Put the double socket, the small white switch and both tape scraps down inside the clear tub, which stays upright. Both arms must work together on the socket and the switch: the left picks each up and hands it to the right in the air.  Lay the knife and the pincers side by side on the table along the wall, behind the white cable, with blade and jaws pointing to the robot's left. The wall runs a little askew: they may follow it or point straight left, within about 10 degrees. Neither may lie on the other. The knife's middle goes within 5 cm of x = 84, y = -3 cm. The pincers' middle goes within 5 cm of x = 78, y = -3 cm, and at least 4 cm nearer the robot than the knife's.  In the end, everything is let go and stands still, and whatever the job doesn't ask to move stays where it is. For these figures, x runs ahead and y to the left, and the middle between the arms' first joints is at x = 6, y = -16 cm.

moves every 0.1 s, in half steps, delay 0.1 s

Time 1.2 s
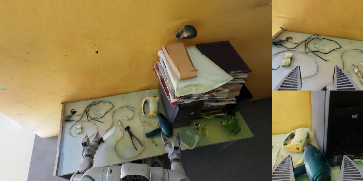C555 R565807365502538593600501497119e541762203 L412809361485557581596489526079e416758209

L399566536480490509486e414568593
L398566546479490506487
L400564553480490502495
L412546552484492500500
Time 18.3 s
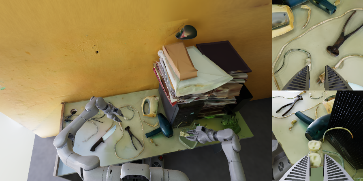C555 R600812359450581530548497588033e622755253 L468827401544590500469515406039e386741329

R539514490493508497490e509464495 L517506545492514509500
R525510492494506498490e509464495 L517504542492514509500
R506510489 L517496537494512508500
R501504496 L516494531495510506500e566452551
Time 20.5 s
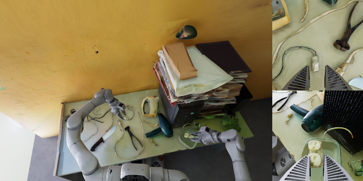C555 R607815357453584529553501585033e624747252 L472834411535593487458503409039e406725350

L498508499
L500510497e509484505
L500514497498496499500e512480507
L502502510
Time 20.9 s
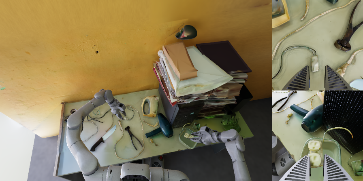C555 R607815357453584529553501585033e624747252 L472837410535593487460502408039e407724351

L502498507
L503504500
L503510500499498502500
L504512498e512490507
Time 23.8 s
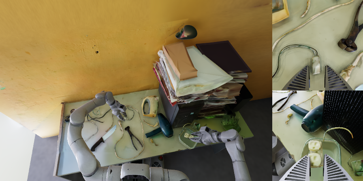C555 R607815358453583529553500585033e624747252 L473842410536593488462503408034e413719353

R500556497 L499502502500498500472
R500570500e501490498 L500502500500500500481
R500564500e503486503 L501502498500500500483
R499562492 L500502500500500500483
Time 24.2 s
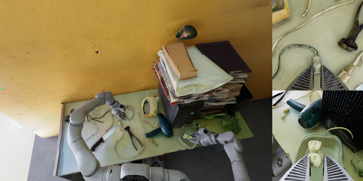C555 R607825358453583530553500585033e623747252 L473842411536593488462503407018e413719353

R499544494 L500502500500500500483e512492504
R498530499 Le513490506
R498520499
R498514499
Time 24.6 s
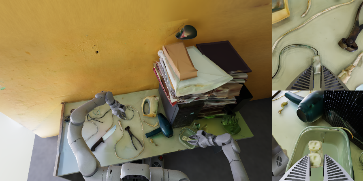C555 R607833358453584529553500585033e624747253 L473842411536593488462503408018e414718354

R500508500500500500514
R500504500500500500513
R500502497500500500512
R500502497
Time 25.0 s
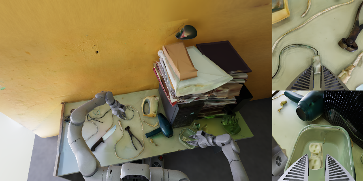C555 R607835358453584529553500585042e624747253 L473842411536593488462503408018e414718354

hold
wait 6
R500484500 L498492499
R500468500 L498482499
R503436500 L501456498
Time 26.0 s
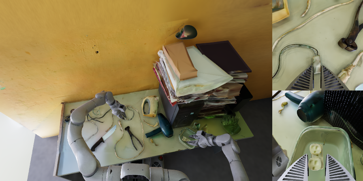C555 R607832358453583529553500585044e624747252 L473841411535593488462503408018e414717353

R503412497 L504436495500500497490
R490424497506498499500 L519424487504500488490
R478448498513494500500 L532422477509500482490
R442462505519492502500e492488460 L545430470514500480490
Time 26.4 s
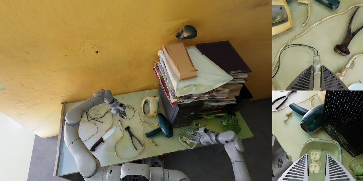C555 R605817358452582531551497586044e623746250 L475831408539591490461506408018e408711350

R407466512524490502500e490488456 L555438464514500480490
R373482508522488502496 L561450457514500483490
R361484513522490505500 L565458455515502484490
R355488517522492505500 L572466450517502485490
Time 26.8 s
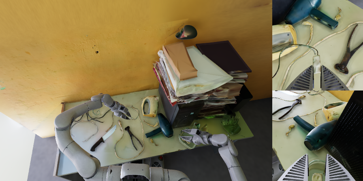C555 R586811362449576541545483588041e621745242 L487820400551586498462520410018e397706342

R357490518520492504500 L574470447517502485490
R357490521520492504500 L574474444519504487490e467512471
R359492522522490505500 L571478447519504487490e470518476
R361490526523490503500 L560488451514502489490
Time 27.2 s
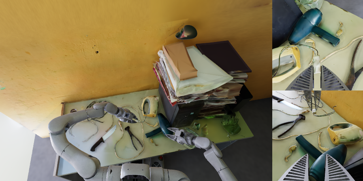C555 R556810366444567549542471586040e620747241 L502814390559580508463536414018e391706336

R360486530525490505500 L547490458512502492490
R378488527522490505500 L531492474509502495490
R397488525520492504500e510514554 L518496484505502497490
R428488519514494501500e506516541 L506500492
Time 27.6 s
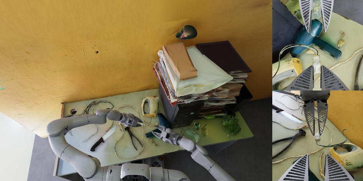C555 R531808371439556556539460583040e622748248 L511812384564576513464545418018e389708334

R456484519511496499500 L501502496
R484492513507498498500
R497500503
hold
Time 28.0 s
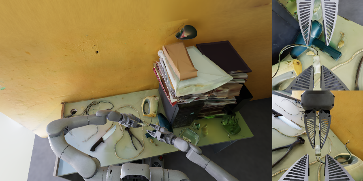C555 R523806374437552558537455581040e623750253 L511812383564575513464545419018e389708334

hold
R494508508
R484514513497500500500
R476516520
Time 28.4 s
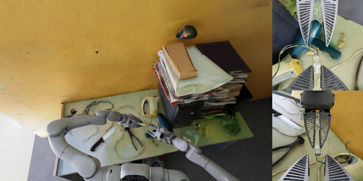C555 R522807375437552558537455581040e623750255 L511812383564576513464545419018e389708334

R477520522
R482518519e503504541
R486514514e502508530
R495496522
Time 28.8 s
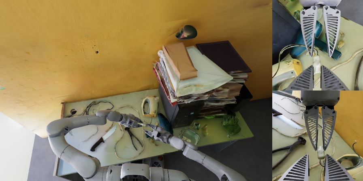C555 R517811377437553557537456582040e625749263 L511812383564576513464545419018e389708334

R496500515
R498504506
hold
R500500500500500500460
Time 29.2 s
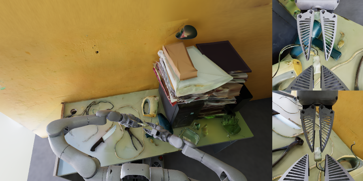C555 R517811380437553557537455581040e625749267 L511812383564576513464545419018e389708334

R498500499500500500460
R498500499500500500481
R498500499498500499484
R498500499498500499484
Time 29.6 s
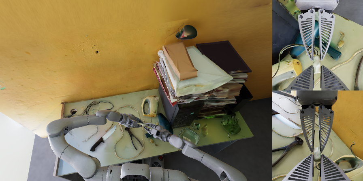C555 R517811380437553557537455581017e625749267 L511812383564576513464545418018e389708334

R500500500500500500484e498508499
Re498508496
hold
hold
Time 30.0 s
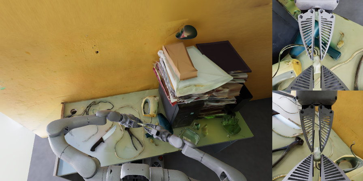C555 R517812380437553557537456582017e625749267 L511812383564576513464545418018e389708334

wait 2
L500498503500500500519
L500498500500500500519
L499498502500500500517
hold
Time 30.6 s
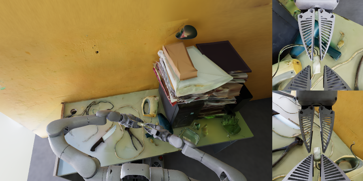C555 R517811380437553557537455581017e625750267 L511812383564576513464545418033e389708334

hold
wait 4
R507494495 L491486498
R512490489 L481474495
R535482482496506502490 L474464491500498500500
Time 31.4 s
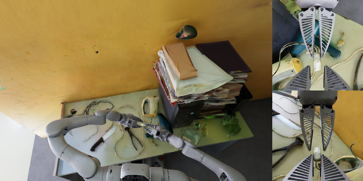C555 R517810379437553557536455582017e624751264 L509811383564576513464545418034e388708333

R556478476492512501490e474548417 L469462490
R586478477482526503490e466548408 L465470492491484505500
R605472488479536506490 L465478492482470509500
R615484482477542507490 L456486490480464512506
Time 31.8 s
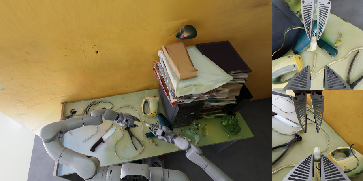C555 R529805376443556560546461580017e620758251 L503804381561578515469540414034e384705326

R614494477475542508490 L448494488481462513506
R614502474477542510490 L440502488480462515506
R615506475480544509490 L437508485480464515500
R615512475480544509490 L431516483482464516505
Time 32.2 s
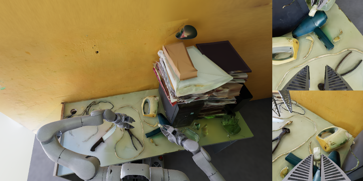C555 R552802372458562566569476568017e614762240 L493804379550585517491525404039e383701323

R616514478481544510490 L425524478482464516500
R614518480484544510490 L415530475481464518505
R616522481486544511490 L408534474479462519500
R616528481487544513490 L395542471480458522505
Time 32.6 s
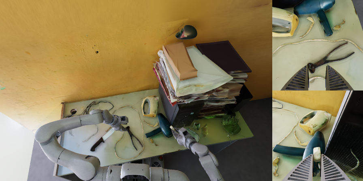C555 R575805368473568568588489546017e610766235 L477809374535592515514511402044e382699321

R615532482487544513490e489504486 L382550468478454524500e493514497
R606534483487540513490e496492486 L371554462477454525505e491518495
R600540481488536511490 L366560456475454524500
R579536482490530510490 L369556453477454525500
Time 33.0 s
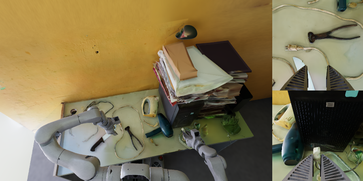C555 R597811366487572569598499519017e607767232 L454818367516598509544501410048e381700321

R563528486492524509490e505482491 L372552455480456525500
R539518493495516506490e511468486 L386538466484462523500
R526514493496510505490 L400530471485466519500e501490498
R511508493 L431518480491478514500e506482499
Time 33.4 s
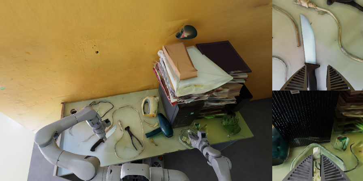C555 R608815364493574567600505504017e607765231 L430828358499600497569498427049e380703320

R503502497 L460504498498486509500
Re506480492 L485498503500492503500
Re506480492 L494500501
hold
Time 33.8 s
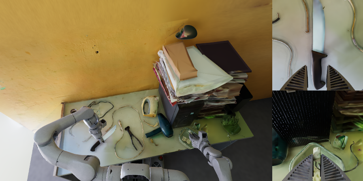C555 R609816363493574567600506503017e608764230 L422829357495600494575500434049e381701320

L501502496
L501502496
L501502496
hold
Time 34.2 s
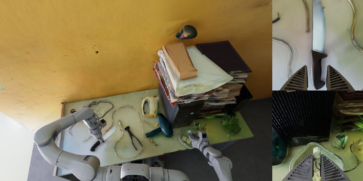C555 R609816363493574567600506503017e608763229 L422829357495600494575500434049e381701320

hold
hold
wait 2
R500512503 L497514497
R499526504 L491528495
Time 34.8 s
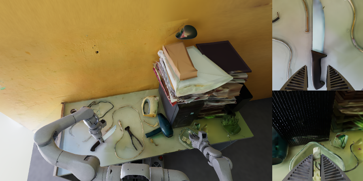C555 R608816363493574567600506503017e608763229 L422830356495600494575500434049e381701320

R498550506 L491544495
R497564507 L497550495498498499500e507504516
R499556507 L499542494e513494519
R502544507 L499524507
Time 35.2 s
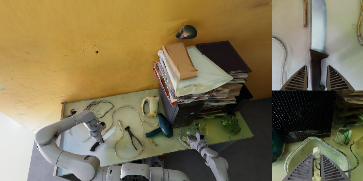C555 R608827364493575566600507503017e606764229 L421838354495600492576499435049e381703321

R501532506 L500516510
R499522507 L499516502
R501514506 L498510499e516480513
R499510504 L498506499e517472514
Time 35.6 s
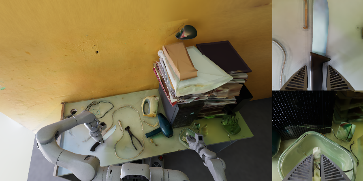C555 R608833365493575566600507503017e606765228 L421842355495600493576499435049e382703323

R500506503500498500514 L499494514504502501460
R500502503500498500513 L498496512504502501460
R500500503501500498512 L499498504502502501469
L499500504502502501474
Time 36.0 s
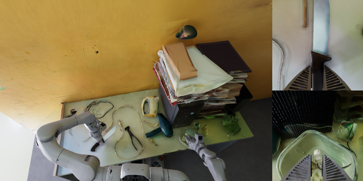C555 R608834365493575566600507503027e606766229 L421842355495600493576499435028e384700324

L497500503500502500474
L499500502500500500474
hold
hold
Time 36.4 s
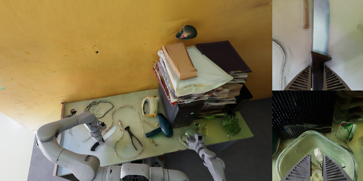C555 R608834365493574567600506503028e605766228 L421842356495600494576500435028e384699324

hold
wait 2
R501490498 L501486498
R503480497 L501470498
R500458490 L509458515503496500490
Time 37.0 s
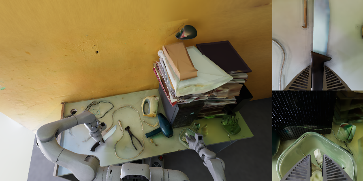C555 R608832366493574567600506503028e606766228 L421840355495600493576499435027e384698324

R499442486 L520452524506490499490e518454497
R489440486 L541460554511476496490e530452511
R479444485500498500500 L560466588518464494490
R449456492508492496500 L572472605520454491490
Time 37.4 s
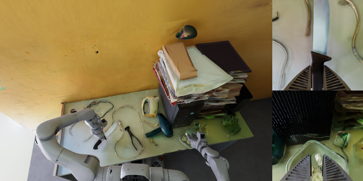C555 R608820365494573568600506503028e606764228 L428833360498600496584499446027e388692325

R423468497514488496500 L578474610522450489490
R401474502515486494500 L577480609520448488490
R393476506516486493500 L574484606519448487490
R389484510515484491500 L569486605518446484490e514514524
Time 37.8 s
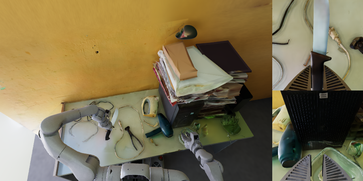C555 R592813365491567574599501512028e602765224 L444828381506599510598496478027e393689329

R389488513513482493500 L566490603515446481490e513520526
R390496519509480492500 L563496597512446482490
R387502522506478492500 L557498598512446482490
R390508531505476491500 L556500597511446480490
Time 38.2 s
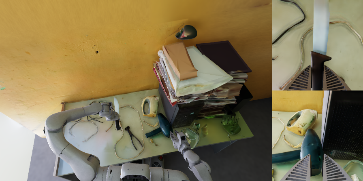C555 R569813368484562577597495524028e600767224 L459825401513596524597483515027e396692335

R394514535503474490500 L551502596511446480490e517548537
R406520540500474490500 L546506589509450482490e514560537
R412526542496474492500 L535520575504452483490
R428524544495474493500e558490629 L532520575502452481490
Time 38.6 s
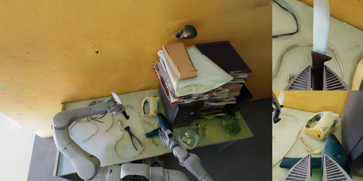C555 R547817374474563574591491540028e609771241 L470823421516592536582467547027e400701342

R444520547496476492500e553476625 L540512584505450481490e519590536
R456520544495478493500 L531528576501446480490
R467516548495480496500 L526540573500446482490
R473514545494482498500 L529536575500446482490
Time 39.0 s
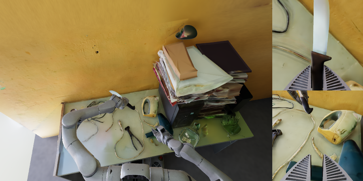C555 R535824380465568565583491555028e618768263 L478823440515587546555454570027e406715349

R480510543494484498500e496512574 L532534575498446480490
R488504547497486497500e485532563 L530532571498448480490
R489504545496486499500 L528532567497450482490
R492508545494486501500 L525526559497456485490
